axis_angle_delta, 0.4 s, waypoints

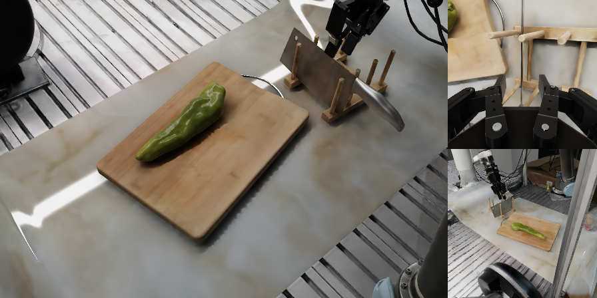R 504 -210 113, 2 39 -92, -7 -92 -39, 46. Camera 136 399 712, 45 -40 -80, -65 -76 1

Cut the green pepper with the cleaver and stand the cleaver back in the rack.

position: 0.2 1.3 -3.2; rotation: -0.73 -0.62 -0.30 0.1; gripper: 2.4
